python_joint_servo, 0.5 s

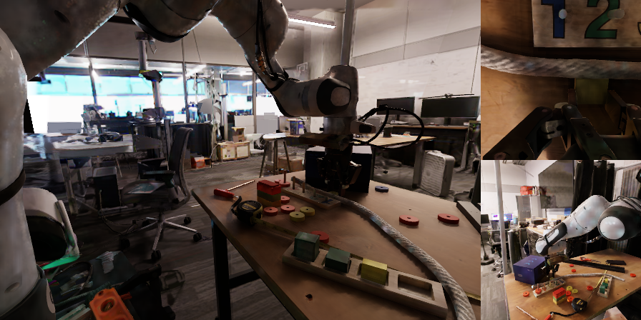R joints 18 46 -20 -84 18 128 1, 722 27 17, 0 1 -100, 15 99 1, 31. Camera 78 -308 255, 63 75 -20, 77 -64 -3
arm.servo_j([0.308, 0.800, -0.349, -1.462, 0.314, 2.227, 0.010])
arm.gripper.move(0.031)

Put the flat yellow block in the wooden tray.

arm.servo_j([0.312, 0.744, -0.365, -1.432, 0.291, 2.144, 0.023])
arm.gripper.move(0.000)
